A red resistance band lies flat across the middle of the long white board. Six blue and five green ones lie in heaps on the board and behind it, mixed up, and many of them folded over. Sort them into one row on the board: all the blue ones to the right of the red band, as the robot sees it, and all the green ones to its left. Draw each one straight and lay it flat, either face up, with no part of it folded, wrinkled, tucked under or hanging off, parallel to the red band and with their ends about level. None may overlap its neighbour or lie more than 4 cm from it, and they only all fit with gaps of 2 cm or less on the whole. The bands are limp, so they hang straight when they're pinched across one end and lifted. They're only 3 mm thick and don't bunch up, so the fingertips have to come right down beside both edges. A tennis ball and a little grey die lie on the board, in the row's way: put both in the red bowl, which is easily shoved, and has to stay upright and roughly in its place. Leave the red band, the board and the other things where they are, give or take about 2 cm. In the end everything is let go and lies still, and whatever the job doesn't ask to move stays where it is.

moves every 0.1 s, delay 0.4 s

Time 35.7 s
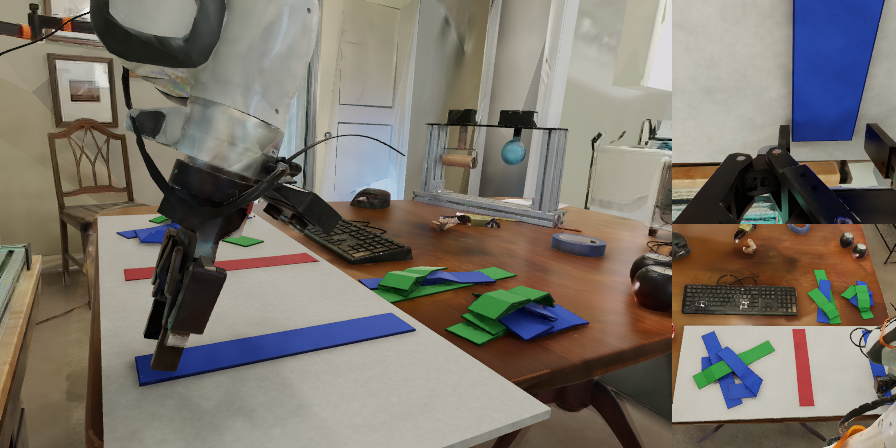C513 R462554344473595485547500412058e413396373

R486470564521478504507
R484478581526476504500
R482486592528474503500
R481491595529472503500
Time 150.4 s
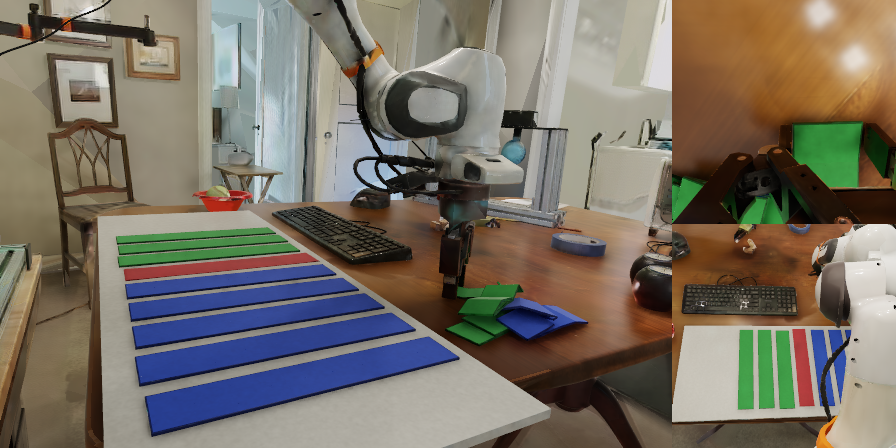C513 R548563418500600499541501591061e448434400

R490497496
R491497497
R494497498
R498497498
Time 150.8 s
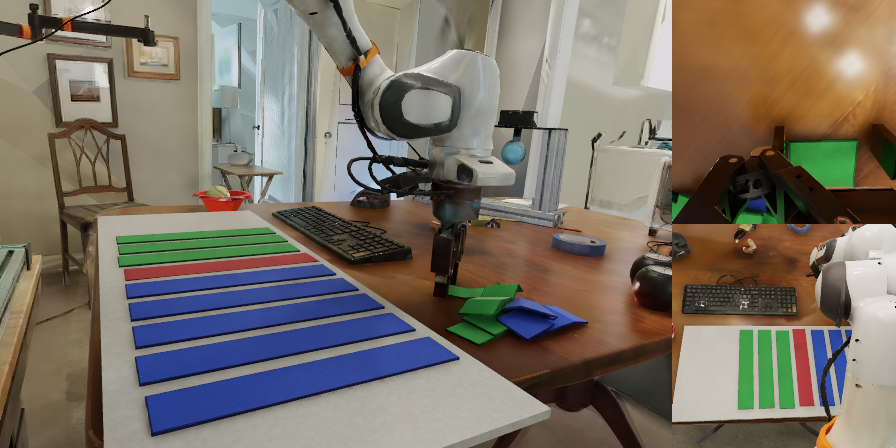C513 R546563419500600500541500591065e447433400

R501497499
R503498499
R504499499
R503500499
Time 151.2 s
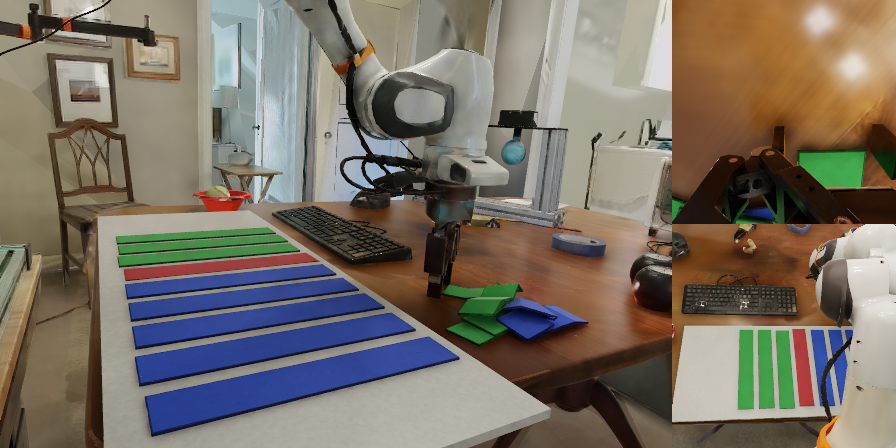C513 R543563419499600500541500591065e446431400

R503500499
R502500499
R502500500
R502501500
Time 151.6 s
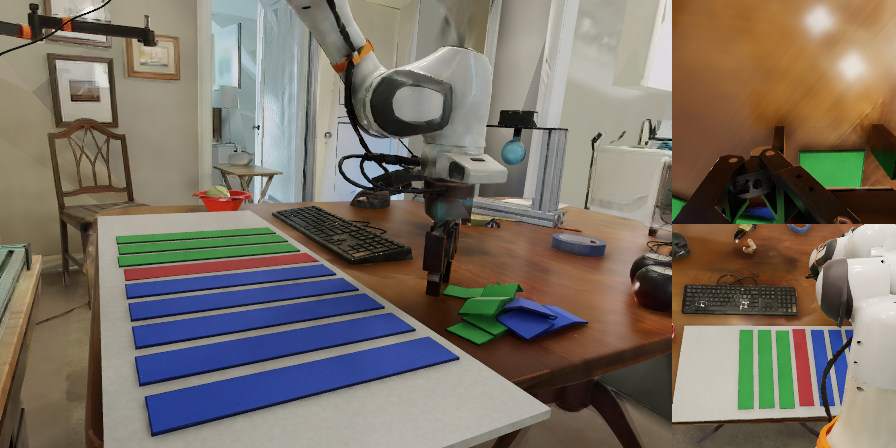C513 R543562419499600500541500591065e446431400

R502501500
R502501500
R502501500
R502501500
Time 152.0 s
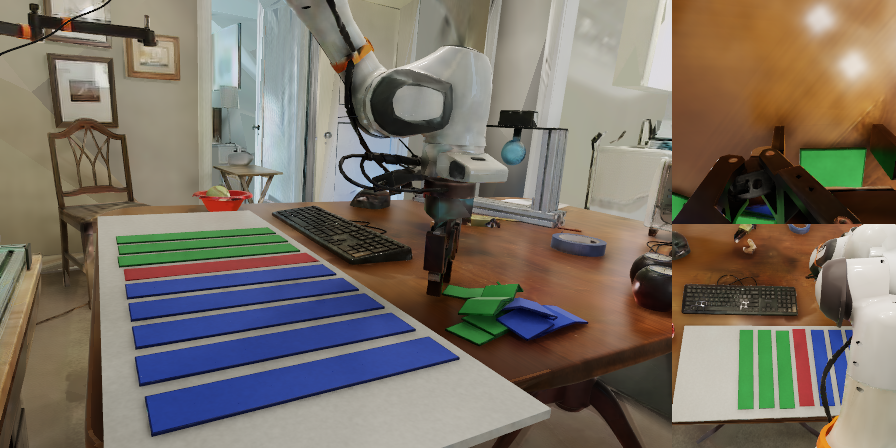C513 R543562418500600500541500591065e446431400

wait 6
R506501499
R511500497
R515501496
R517503495
R512504496
R507505497
R502504498
R500503499
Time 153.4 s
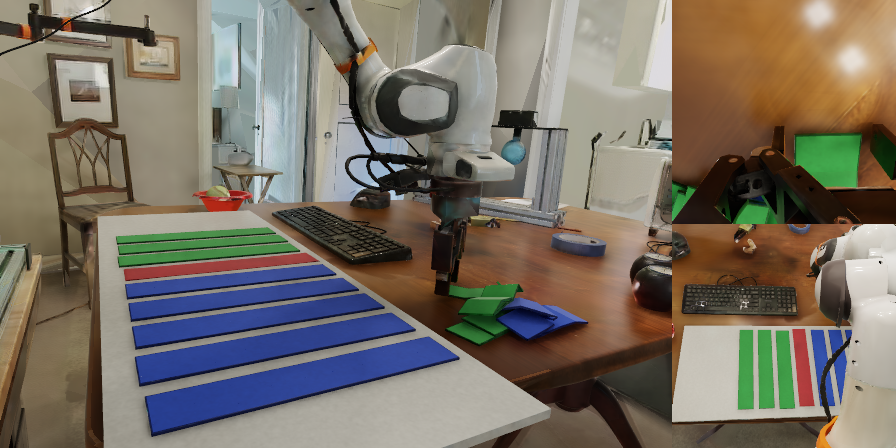C513 R546562418501600500541500591065e447432400

hold
hold
R498500499
R498500499
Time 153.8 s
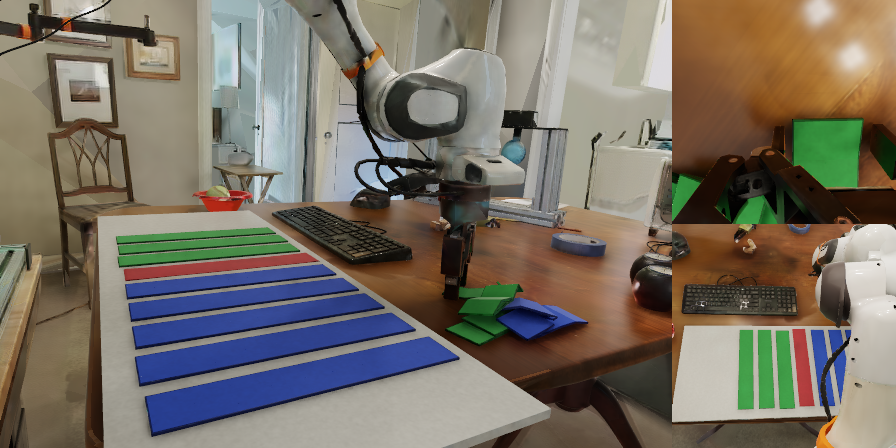C513 R549563417502600499541500591065e448435400

R498500500
hold
hold
R499501502
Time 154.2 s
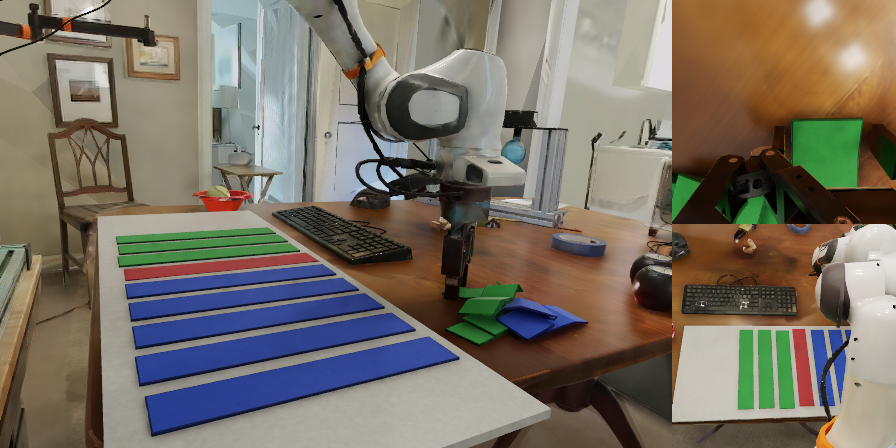C513 R549563417501600499541500591065e448435400

R499501502
hold
hold
hold
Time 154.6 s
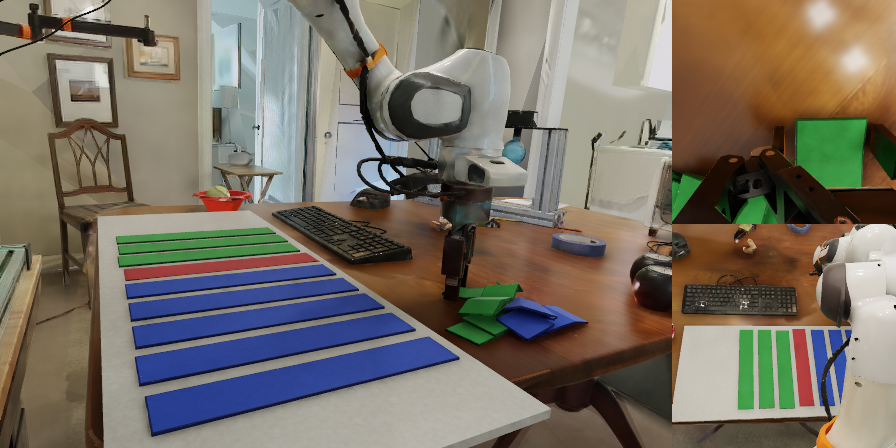C513 R549563417500600499541501591065e449435400

hold
R499500500500501500471
R499501500500501500471
R499500499500501500474
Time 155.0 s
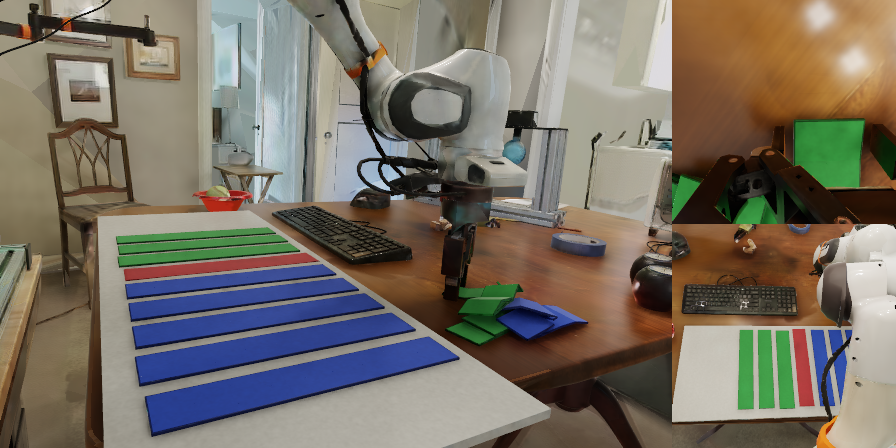C513 R549563417500600500541500591065e449435400

R497501498500501500483
R497501498500501500486
R497502498500501500486
R497502498500501500486
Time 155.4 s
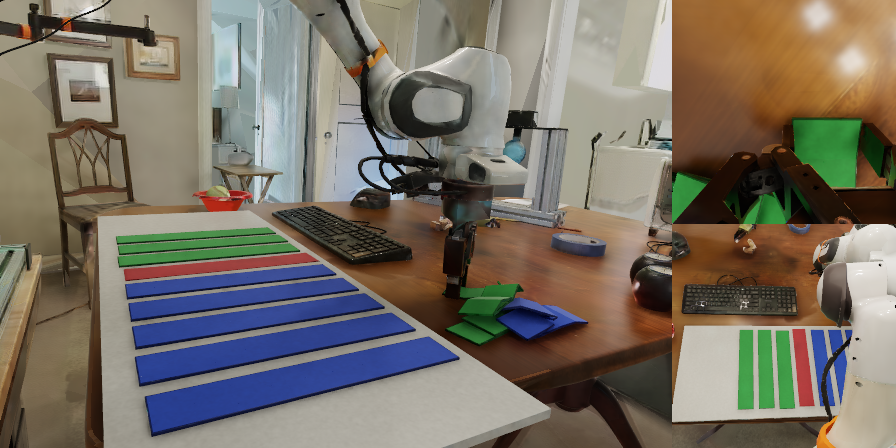C513 R549562418500600500541500591051e449435400

R497502498
R497501499
R497501498
R497502499
R497502499
R497498498
R497495498
R497486498
R497477497
R497460496500500500490
R496446494
R495429492499499500490
R493419489
R491409487498497500490
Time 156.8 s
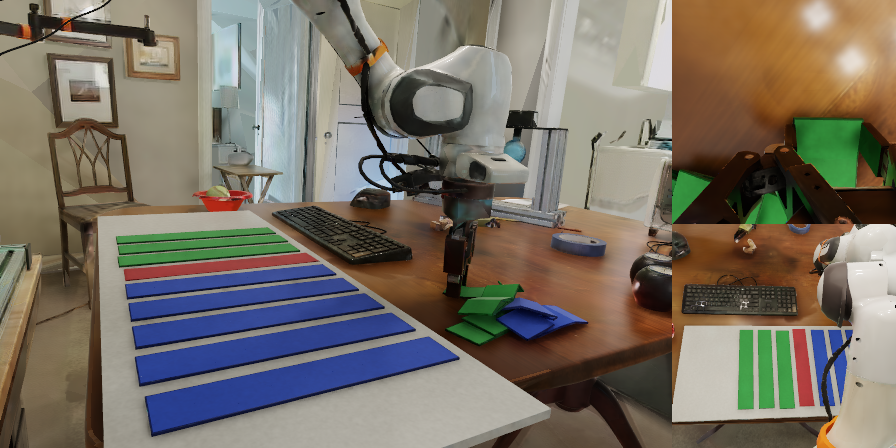C513 R550560418500600501541500591050e448433399

R489402486498497500490
R487398485498497500490
R487396485497497500490
R487398487497497499490
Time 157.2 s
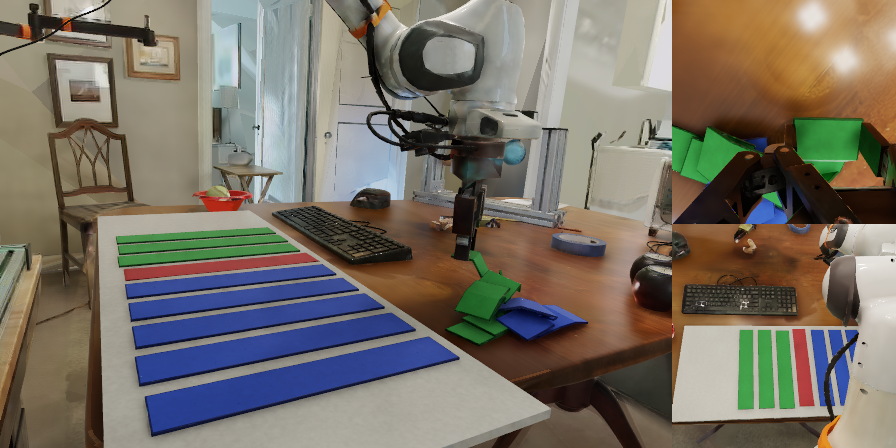C513 R551544417500600502541498591050e444427397

R488402490497496499490
R485412498497495499490
R483420504497493499490
R477434515496491499490
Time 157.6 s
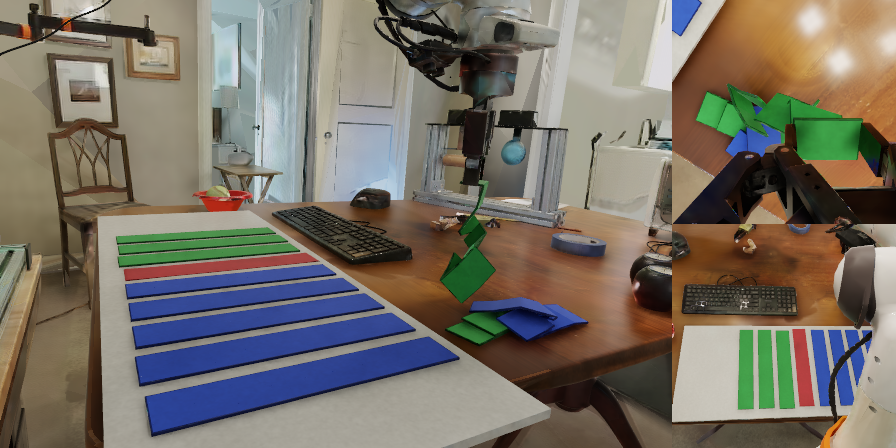C513 R550515414499600503538498592049e436415392

R473443523496490499490
R466457535496487499490
R460465543497486499490
R453477554497483498490
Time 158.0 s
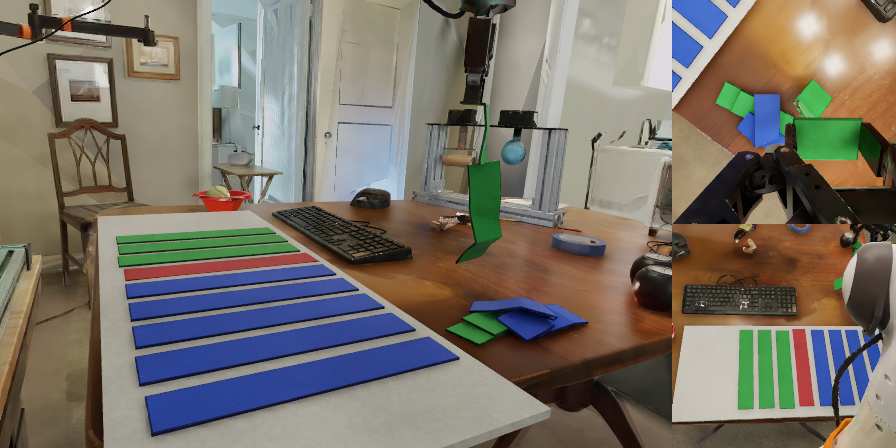C513 R546489416499600503533497595049e429408390

R447487560497482498490
R441494564497481498490
R439498566498480498490
R440499566498479497490
